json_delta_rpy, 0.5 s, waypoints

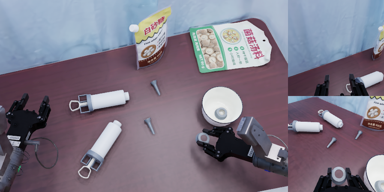R 295 -135 77, 62 63 -47, 71 -70 -1, 30. L 463 261 193, 89 -37 -26, -39 -92 0, 44. Camera 105 85 846, 42 -11 -90, -26 -97 0

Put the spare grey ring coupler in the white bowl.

{"right": {"position": {"x": 62.8, "y": -59.4, "z": 22.3}, "rotation": {"roll": -6.9, "pitch": 6.9, "yaw": -14.9}, "grip": 0.00}, "left": {"rotation": {"roll": 0.0, "pitch": 0.0, "yaw": -0.1}, "grip": 0.64}}
